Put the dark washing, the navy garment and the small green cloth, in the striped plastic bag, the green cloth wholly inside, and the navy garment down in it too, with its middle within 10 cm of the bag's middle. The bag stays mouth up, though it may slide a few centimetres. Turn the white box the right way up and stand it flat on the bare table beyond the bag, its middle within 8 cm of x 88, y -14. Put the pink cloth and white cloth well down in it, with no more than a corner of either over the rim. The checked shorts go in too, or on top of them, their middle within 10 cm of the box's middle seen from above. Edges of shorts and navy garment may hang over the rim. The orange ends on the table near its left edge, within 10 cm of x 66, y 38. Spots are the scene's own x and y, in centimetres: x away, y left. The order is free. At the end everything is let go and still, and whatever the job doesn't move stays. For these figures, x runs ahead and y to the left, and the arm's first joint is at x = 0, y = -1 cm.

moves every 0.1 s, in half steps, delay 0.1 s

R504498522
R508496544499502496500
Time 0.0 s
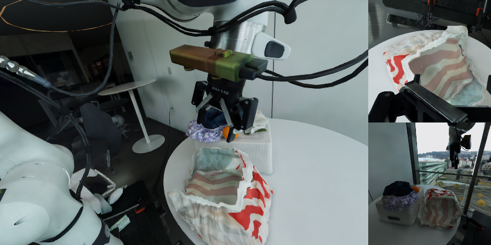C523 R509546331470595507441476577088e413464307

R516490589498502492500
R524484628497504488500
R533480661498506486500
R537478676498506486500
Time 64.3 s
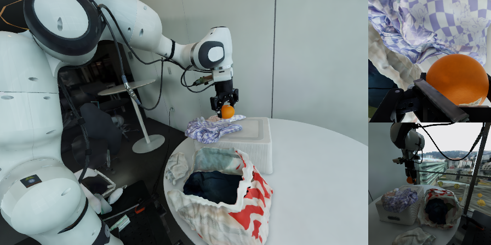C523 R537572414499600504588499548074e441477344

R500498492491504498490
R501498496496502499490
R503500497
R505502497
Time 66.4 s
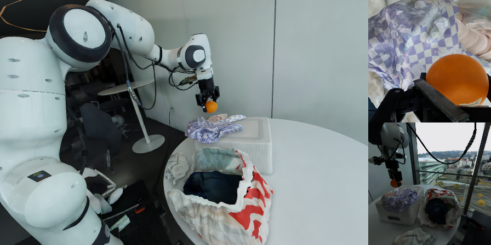C523 R521571442502600502580497560074e438481354

R450504669508480490490
R450504669506480490490
R448504669506480490490
R451528662504482493490
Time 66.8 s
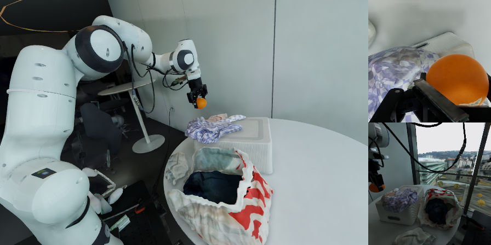C523 R510571467506600506571491570074e437489364

R453550658504482493490
R473594621501488496490
R490626588499492498490
R507648550
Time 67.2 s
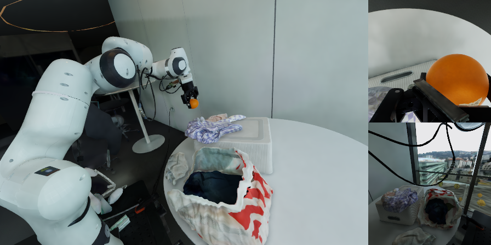C523 R501579487508599508563489577074e437502376

R520652528500502500490
R521650517
R520644513502504501490
R520642511
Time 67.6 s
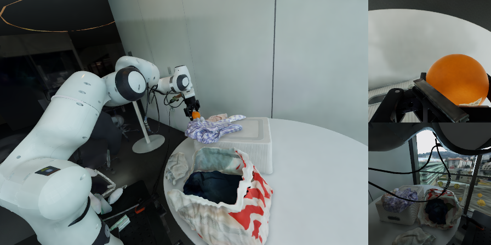C523 R501603490508600504562492578074e439514382

R518642512505504503490
R516622512507504502490
R514604513507504502490
R514578515507504504490
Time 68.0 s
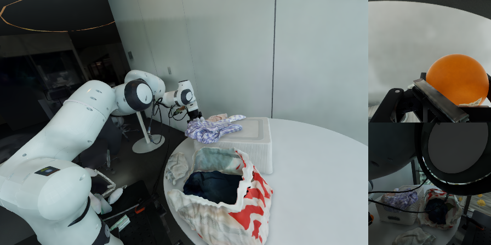C523 R502624489509600502562493578074e441525385

R512558515509504504490
R515544517509506504490
R512538515509506504490
R510526516510506506490
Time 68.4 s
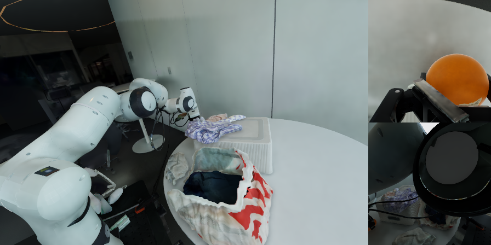C523 R503633489509600501561494579074e442532386

R508516514512506505490
R508508514512506505515
R506502513510506506515
R504500514510506506515
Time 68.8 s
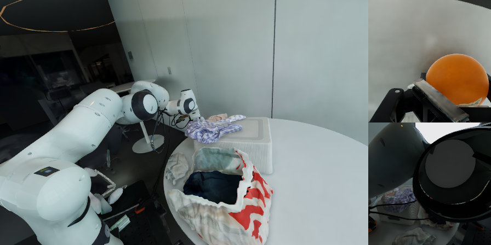C523 R504636489510600501561493579077e443534387

R503502512510506506508
R503504510508504506500
R502504506505504505500
R499504502
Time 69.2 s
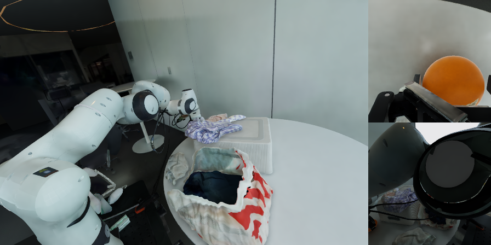C523 R504636490508600504563492577088e443534386

R497502503
R497500503
hold
hold
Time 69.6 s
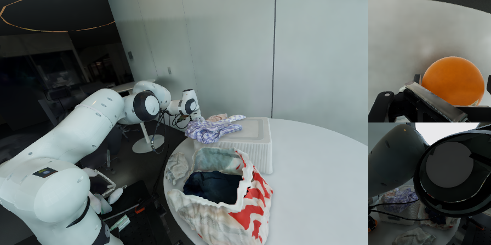C523 R504636491507600506564491576088e444534386

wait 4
R499478498
R499458498
R499412498
R498372494
R495336489498500499500
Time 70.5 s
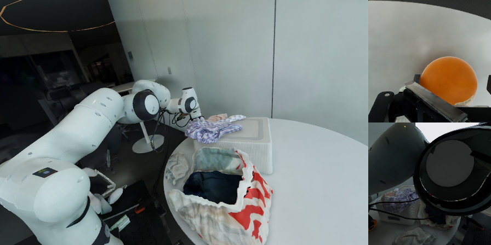C523 R505631493507599508564489576088e444532386

R495316481
R491312473496500499500
R489318468496500499500
R490324463498500499500
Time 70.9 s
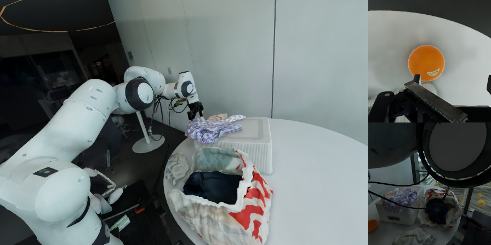C523 R505605496509599510564486576088e442521384

R492328461
R493334442496494499500
R493336429494490500500
R497352395492480500500
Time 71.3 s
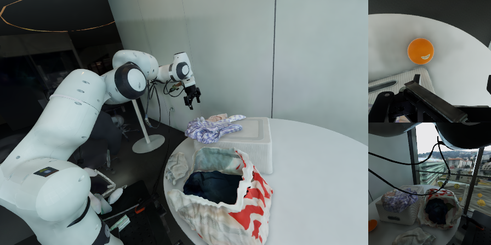C523 R505579494510599513563484576088e440509379

R497368366488472501500
R498396333486464504500
R498416310485460504500
R494432294483458505500
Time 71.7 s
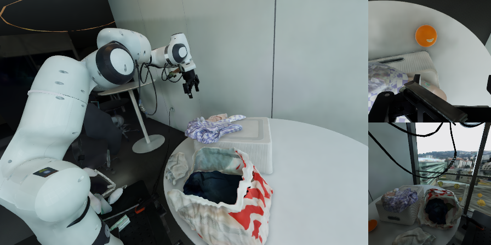C523 R507558482509599513553484583088e438495370

R488440288483456505500
R484442287483454505500
R482442287483452505500
R482442289483452505500
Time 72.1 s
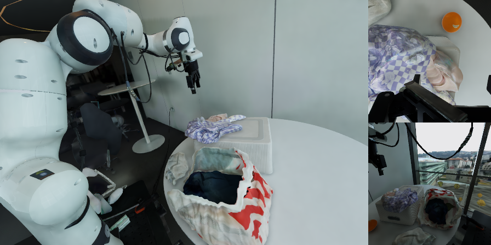C523 R510548458504599509535490593088e435480355

R485442291484452502500
R485448305484454502500
R484452318486458502500
R483466353488466501500
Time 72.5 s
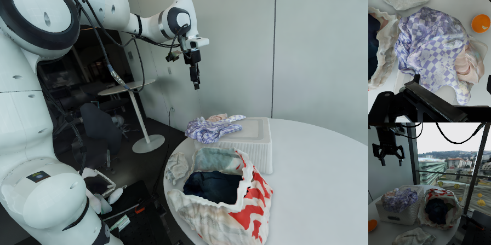C523 R511538433501600505514495599088e430471340

R483478384490474501500
R485494421492482500500
R485504446491488498500
R489508459491492498500
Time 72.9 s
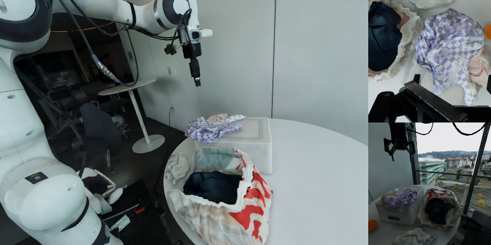C523 R510533421499600503503497600088e427468332

R491508465491494498500
R493504467493496498500
R494502469493496498500
R493500473496496499500
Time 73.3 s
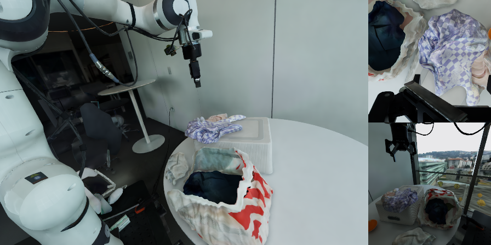C523 R510534419499600502502498600088e426467331

R492498479
R495498489
R497500495
hold
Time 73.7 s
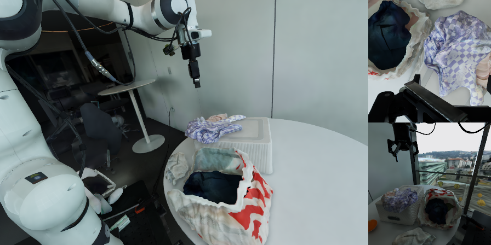C523 R508534416500600500500500600088e425467329

hold
R503502503
R503500505
R503500505
R503500505
R503500505
R503500505
R503500505
R503500505
R503500505
R503500505
R503500505
R503500503
R503500503
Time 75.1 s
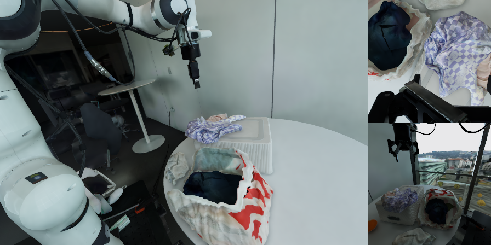C523 R508534416500600500500500600088e425467329

hold
hold
hold
hold
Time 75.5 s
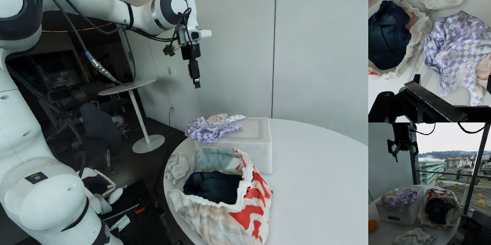C523 R509534416500600500500500600088e425467329

hold
R501522498500502500460
R505546497500502500460
R511594495500502500460
R512636491500500500466
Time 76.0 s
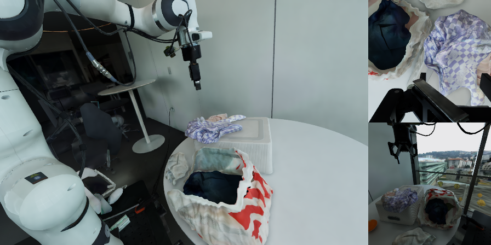C523 R509537416500600500500500600069e426467330

R513668488500500500476
R512684484500500500486
R510686483
R508682483
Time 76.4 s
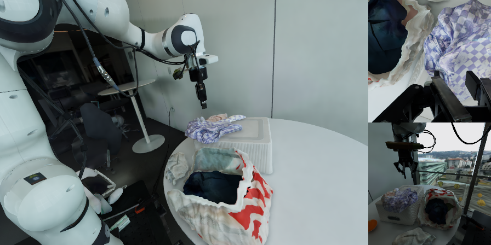C523 R513560416501600499501501600040e429469333

R503656487
R497632490
R493602496
R491582498
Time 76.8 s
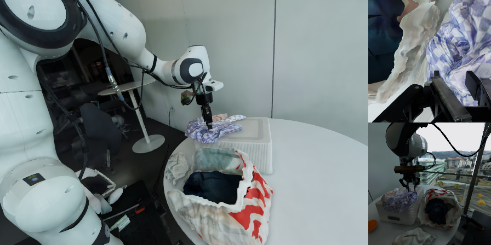C523 R515584414501600497501503600040e433472339

R489564499
R489554497
R489536497
R489522497
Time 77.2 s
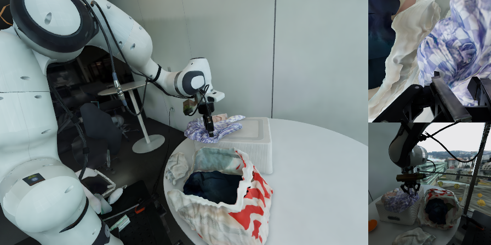C523 R515594414501600498501502600040e435474343

R487512497505500503460
R487510497505500503460
R487510497505500503462
R487510497503500503462
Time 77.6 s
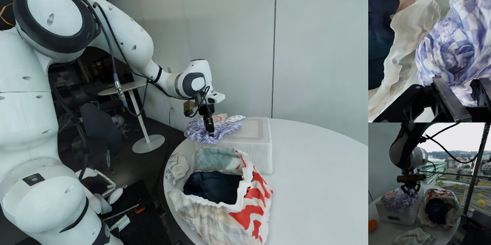C523 R516595414501600498500502600038e436474343

R487508497503500503463
R487506497
R489504497501500502464
R492502494501500502466
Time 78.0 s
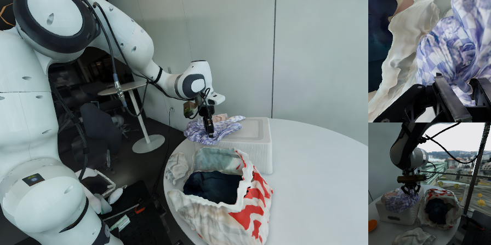C523 R515596414500600500500500600034e436474343

R492502494500500500467
R492502494498500501470
R494502493498500501472
R496500493498500501474
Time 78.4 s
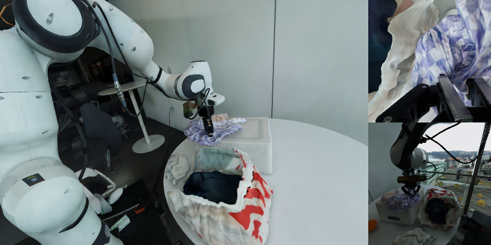C523 R514596414500600500500500600026e436474343

R499498496500500500474
R499496496500500500475
R499496496
R499496496
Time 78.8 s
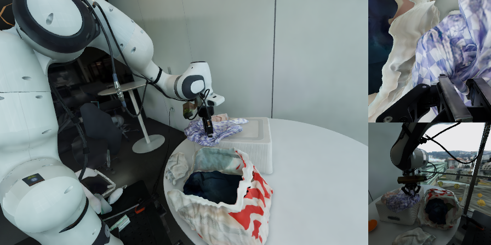C523 R514597414500600500500500600026e436474343

R499496498
R501496498
R502496499
R502496499
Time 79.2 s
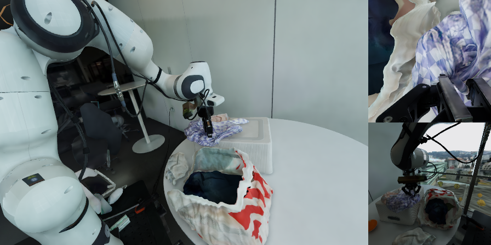C523 R513596414500600500500500600026e436474343

hold
hold
hold
hold
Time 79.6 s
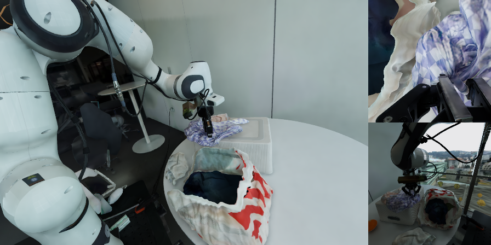C523 R513596414500600500500500600026e436474343

hold
R502478501
R502458501
R502414499
